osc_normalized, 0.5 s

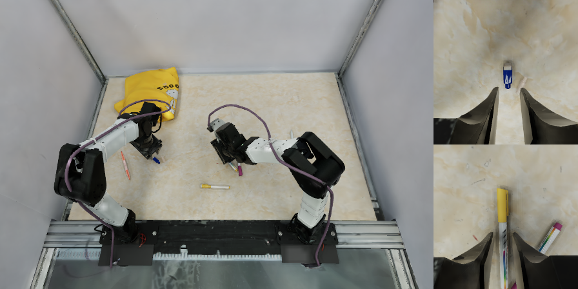R 299 -28 24, 51 39 -77, 61 -79 0, 23. L 291 250 55, 22 25 -94, 76 -65 1, 24. Camera -186 -51 941, 50 5 -86, 1 -100 -5

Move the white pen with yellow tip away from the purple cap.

[0.000, -0.004, 0.001, 0.003, 0.008, -0.006, 0.44, 0.000, 0.000, 0.000, 0.000, 0.000, 0.000, 0.44]
